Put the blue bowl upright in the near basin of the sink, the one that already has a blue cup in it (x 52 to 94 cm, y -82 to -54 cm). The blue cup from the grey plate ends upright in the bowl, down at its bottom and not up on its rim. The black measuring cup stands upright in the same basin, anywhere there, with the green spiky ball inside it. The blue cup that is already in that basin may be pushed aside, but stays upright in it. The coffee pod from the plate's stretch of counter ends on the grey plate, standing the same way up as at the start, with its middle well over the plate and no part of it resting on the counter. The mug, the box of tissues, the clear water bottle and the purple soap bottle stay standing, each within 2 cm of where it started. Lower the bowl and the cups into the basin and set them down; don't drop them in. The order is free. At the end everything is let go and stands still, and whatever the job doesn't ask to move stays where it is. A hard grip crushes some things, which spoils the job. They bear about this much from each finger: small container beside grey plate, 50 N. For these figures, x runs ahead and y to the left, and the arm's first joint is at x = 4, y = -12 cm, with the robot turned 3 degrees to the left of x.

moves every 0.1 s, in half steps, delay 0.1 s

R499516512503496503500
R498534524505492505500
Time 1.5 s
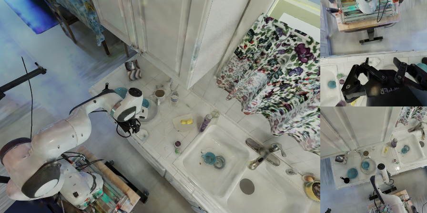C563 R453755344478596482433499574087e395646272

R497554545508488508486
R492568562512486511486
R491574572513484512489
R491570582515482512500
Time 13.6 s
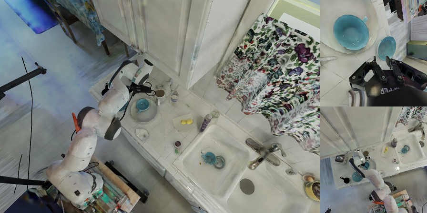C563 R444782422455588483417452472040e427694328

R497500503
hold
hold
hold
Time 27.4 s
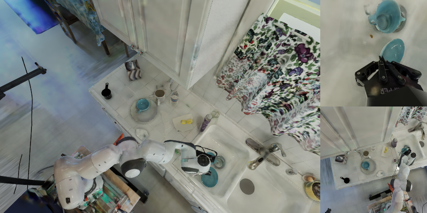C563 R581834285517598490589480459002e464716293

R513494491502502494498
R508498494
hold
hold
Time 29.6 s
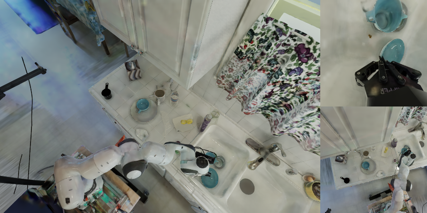C563 R582840283520598491588478459002e465721292

R502514499
R502514499
R502514499
R504516499
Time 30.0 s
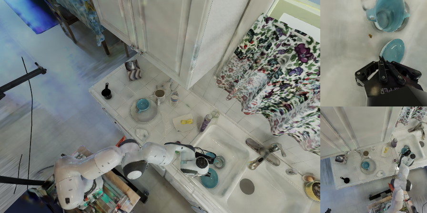C563 R582842283520598491589478459002e465723292

R504516499
R504516499
R504516499
R504516501
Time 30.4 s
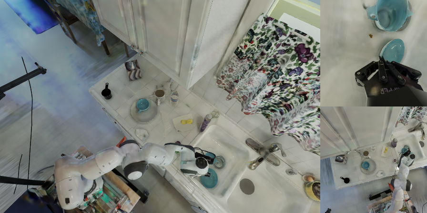C563 R583845283520598491589478459002e466725291

R502520501
R500524500
R500500500500500500498
R500500500
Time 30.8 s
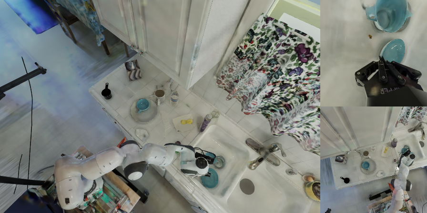C563 R584845284521597491589477460002e466726291

hold
hold
R498500499500500500521
R498500499500500500521
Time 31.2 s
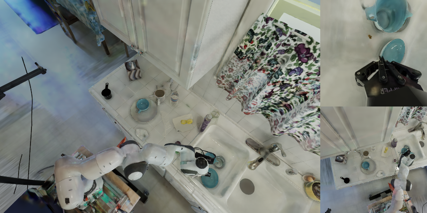C563 R584845284521597491589477460004e466726291

R498500499500500500519
R499500498500500500510
hold
hold
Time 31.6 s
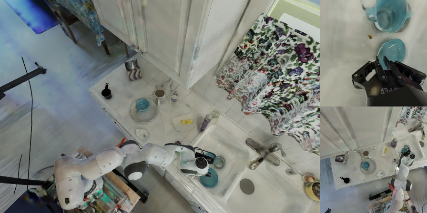C563 R584845284521597491589477460023e466726291

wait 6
R496478501
R491458502
R489414503
R482376504
R478348505
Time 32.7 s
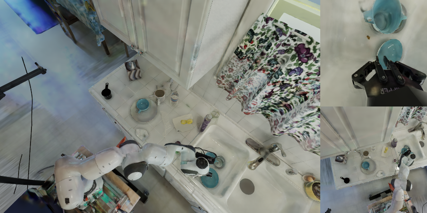C563 R585840284523597492588476460023e465723291

R470338503498500506500
R458338501497498510506
R452342502497496512506
R432356513499494512500
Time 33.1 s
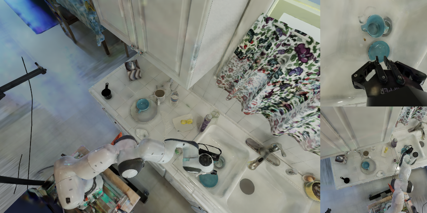C563 R587814285525597492589474462029e462705293

R415366525499492512500
R400396536499492512500
R389420543499492512500
R386440542497494510500
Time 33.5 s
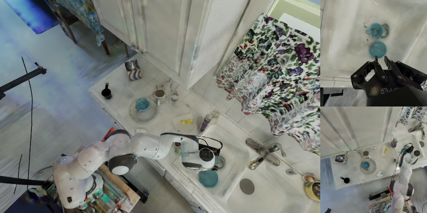C563 R581799290524597493591476466029e455692295

R384454540497494510500
R387460539498494508500
R393462538498496506500
R394464541499496504500
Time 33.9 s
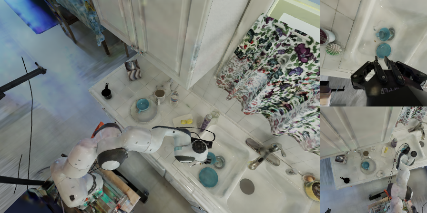C563 R569793299520598494594479472029e447681299

R396468541499498502500
R398470542501498502500
R400472544501500502500
R400474544501500502500
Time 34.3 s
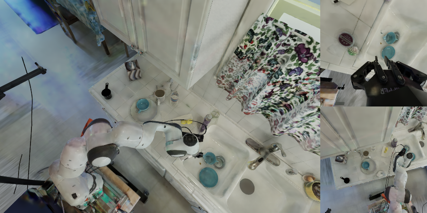C563 R555790309519598495595480478029e437672301

R402474543499500502500
R403478545500500500500
R405480546500500500500
R405482546502500501500
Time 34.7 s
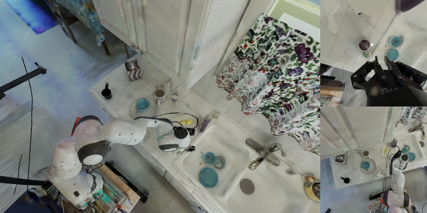C563 R543788318519598495596481482029e429667301

R408484544
R408484544501502502500
R410484543501500502500
R412484545
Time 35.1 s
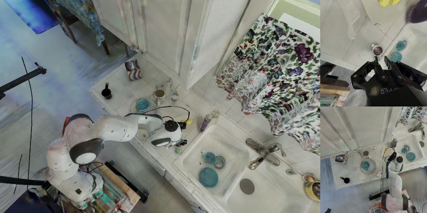C563 R531788327518598496597482486029e423662301

R414486546502500501500
R414486544
R414488544502500501506
R416488544502500501506
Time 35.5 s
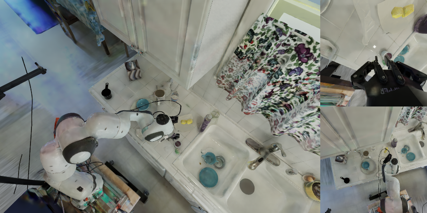C563 R519787337518598496598482490031e417659301

R418486545
R418486545502502501500
R418486545504500501500
R420488545
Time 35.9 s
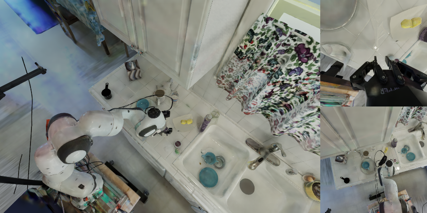C563 R509787345517598497598482494036e412657300

R420488545504500501500
R419488547502500501500
R421488548502500501500
R423486550501502502500
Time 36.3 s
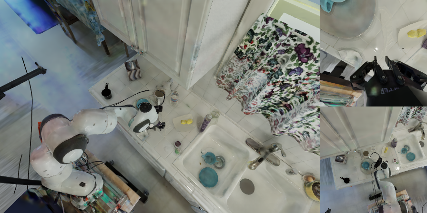C563 R496787356517598498598483499036e408655299

R424486553503502503500
R424486553503502503500
R424484553501500502500
R424482553501500504500
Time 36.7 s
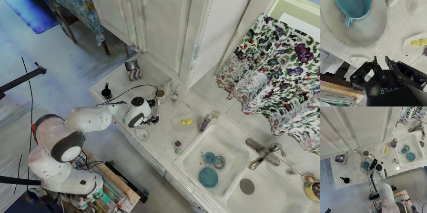C563 R486786366518598500598482503036e404655299

R426480553499500504500
R430478554499502504500
R433474557499502504500
R439472560499502504500
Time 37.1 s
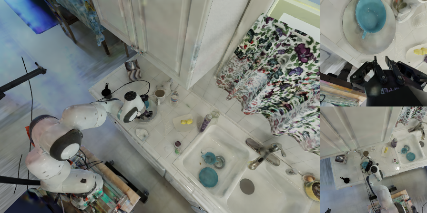C563 R476785375517599502598483507036e402654300

R442470563497502503500
R444468566497502503500
R445470566495502503500
R452472564495502503500
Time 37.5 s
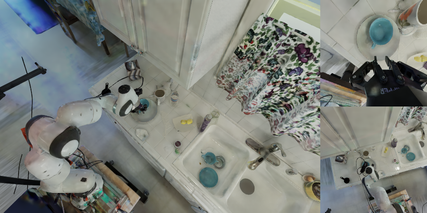C563 R466782386516599504598484511036e399654300

R462476558496502501500
R472480551496504501500
R479488542496506501500
R485492535494506500500
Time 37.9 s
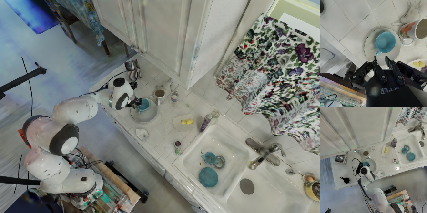C563 R458777395515599505598484515036e397655302

R491496525494508500500
R493496521494508500500
R495498519496508501500e481512526
R493496519496508501500e481512526
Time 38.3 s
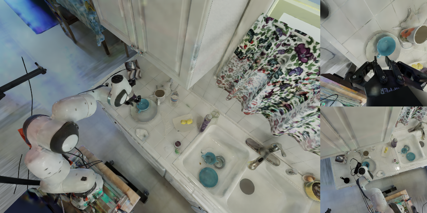C563 R456776399515599505597484516036e397655303

R493496519495508503500
R493496519495508503500
R495496517495508503500
R499496512497508503500
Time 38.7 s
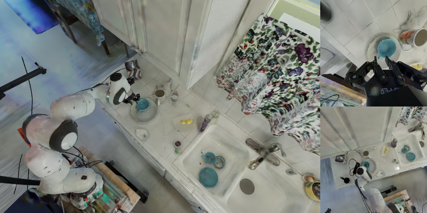C563 R454775402515599504597484517036e395656305

R502498507497508503500
R503500503497510503500
R504500501495508503500
R504500501495508503500
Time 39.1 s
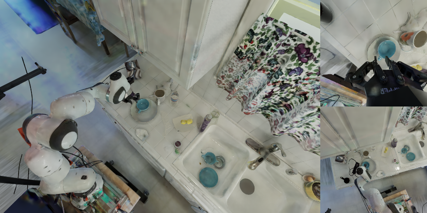C563 R454775402515599504597484517036e395656305

R504500501496508501500
R503500503498508501500
hold
hold
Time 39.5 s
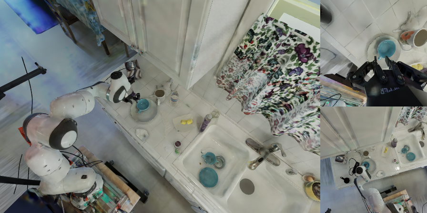C563 R454775403514599503598485515036e394657307

hold
hold
hold
hold
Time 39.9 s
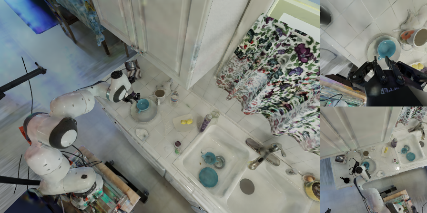C563 R454775403515599502598485513036e394658307

hold
R501516504
R501534511
R503556519
R507574529
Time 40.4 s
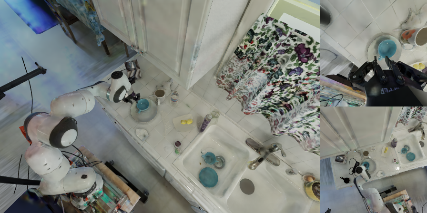C563 R454778403514599501598486512036e394659310

R510582532
R515586531502494499500
R519574523502494499500
R520558520504494499500
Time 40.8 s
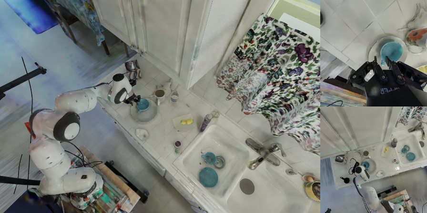C563 R454788405514599500598486511036e393663315

R516540517504494499500
R513526514506494500500
R509516513506494502464
R507508512506494502464
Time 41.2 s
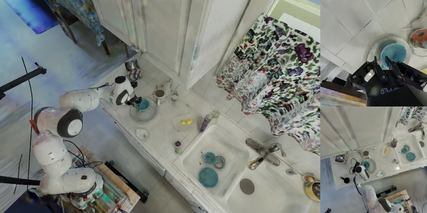C563 R456794406515599500598485511032e393667320

R505506512504494501468
R506504510504494501477
R506506510504494501486
R504506507504494501495
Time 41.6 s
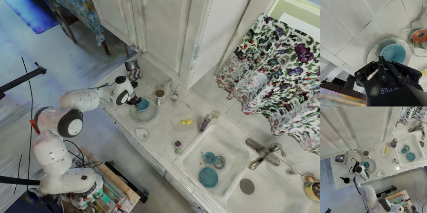C563 R456794406515599500598485511004e394667320

R504506507504494501500
R503506503
R501506502
R500506500
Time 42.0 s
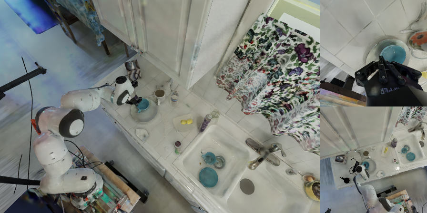C563 R456794407514599502598485513003e395667320

R499506498
R499504498
R499504498
R499486498
R499468498
R497444497
R497418495
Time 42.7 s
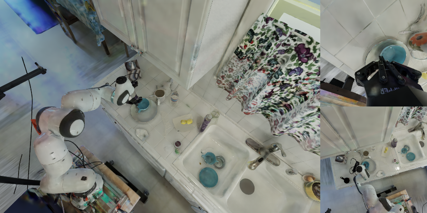C563 R457794408515599503598485514003e395666319

R496406491
R498404485e485460455
R495426480e483468462
R493450480
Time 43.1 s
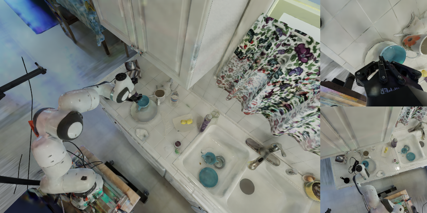C563 R458784409514599505598486513003e395664316

R490472481
R492482481494500498497
R495482480
R496482484
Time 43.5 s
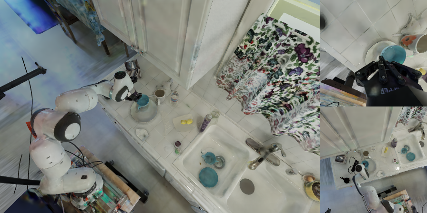C563 R457782409514599504598486514003e394663315

R495486486
R496490491
R498496493
R497500495
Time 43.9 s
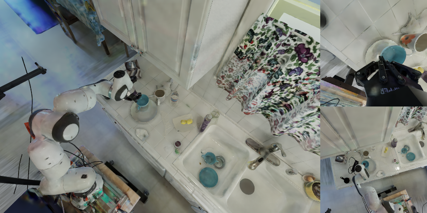C563 R457780407515599502598485515003e393662314

hold
hold
hold
hold
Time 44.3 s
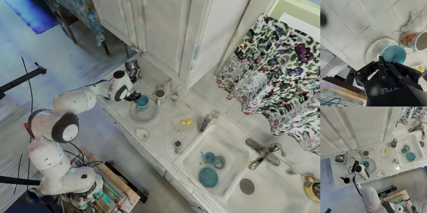C563 R456780407514599502598485514003e393661313

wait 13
R516500488
R530498473500502500497
R552498452500504500497
R567496435498504499497
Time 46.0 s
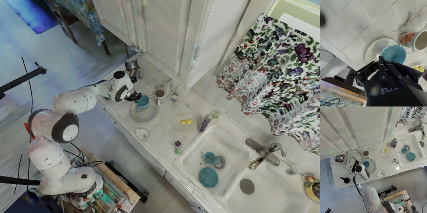C563 R459780405515599502598485512003e394661313

R571494426498504499497
R570490423
R565490424499500502497
R563490425501500502497
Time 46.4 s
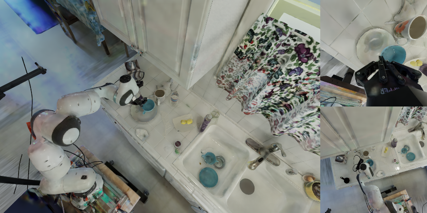C563 R470780395516599500598484509003e397660310

R563492424501500502497
R565492424499500502497
R563494425499500502497
R565494426
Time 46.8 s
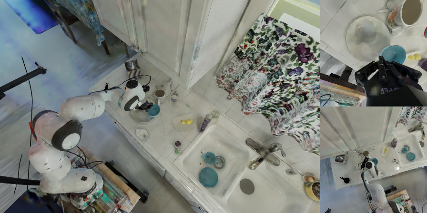C563 R481779385516599499599484506003e400658307

R565494426500500500497
R564494428
R564494428500500500497
R566494428499500502497
